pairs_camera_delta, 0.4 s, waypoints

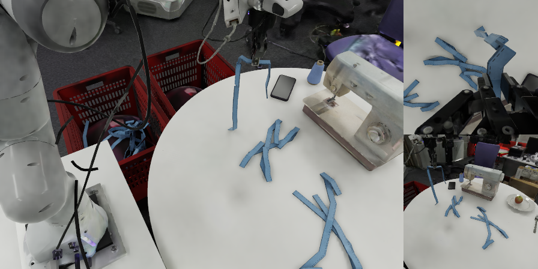R 157 -221 821, 1 63 78, 2 -78 63, 19. Camera 843, 0 -64 -77

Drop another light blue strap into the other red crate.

position x=-43 y=-92 z=+4 rotation rx=-0.6 ry=+0.5 rz=+1.4 grip=-19
